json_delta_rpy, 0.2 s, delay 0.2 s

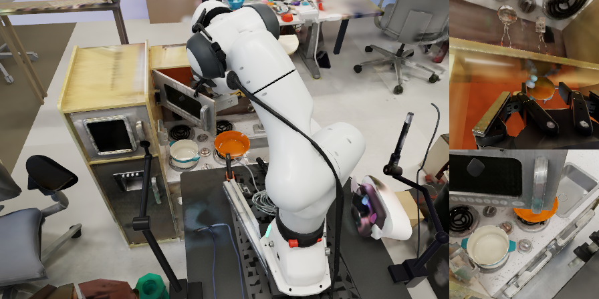R 724 225 332, 72 34 -60, -42 91 1, 60. Camera -404 236 1169, 67 -7 -74, -10 -99 0

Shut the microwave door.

{"arm": {"position": {"x": 0.2, "y": 0.4, "z": -0.1}, "grip": 0.69}}
